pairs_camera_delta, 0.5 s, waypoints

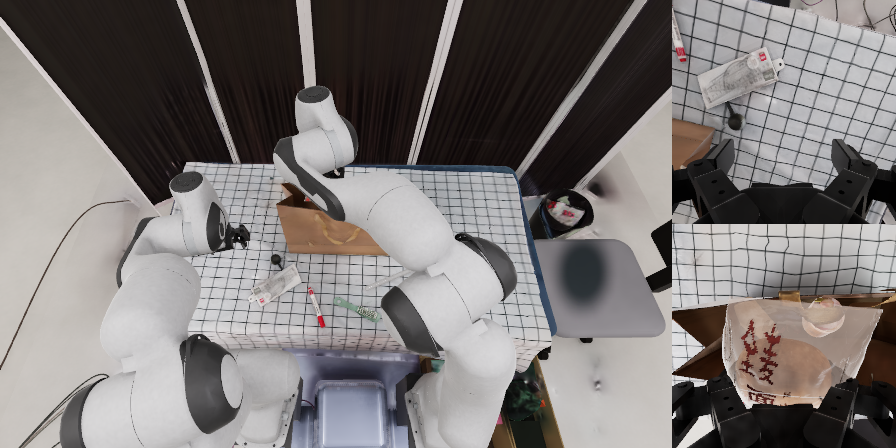R -44 -109 1031, 1 50 87, 100 1 -2, 66. L -317 71 1048, 1 50 87, -98 19 -10, 85. Camera 1182, -1 -50 -86

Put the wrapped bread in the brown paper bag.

R: position x=-3 y=-1 z=+4 rotation rx=-1.0 ry=+0.1 rz=+0.0 grip=+1 | L: rotation rx=+0.4 ry=+0.1 rz=+0.3 grip=-1
